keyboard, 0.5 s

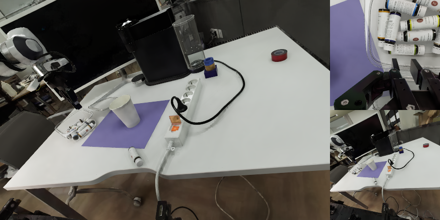R -535 266 666, 7 99 -11, -77 12 63, 25. Camera 376, -22 53 82, 93 38 0

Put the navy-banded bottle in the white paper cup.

> d8 f4 w3 i2 e8 l1 z5
